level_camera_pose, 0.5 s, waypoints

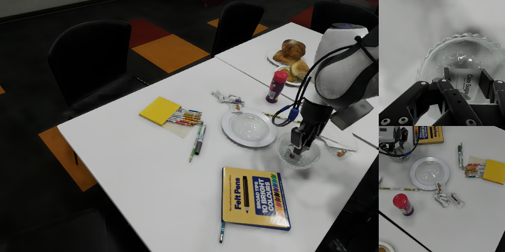R 379 536 472, 6 98 -18, -84 -5 -55, 42. Camera 591, 6 70 71, 100 -8 0
R595634368506598482416495445042

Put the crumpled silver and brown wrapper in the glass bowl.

R595636366504598483417494444032
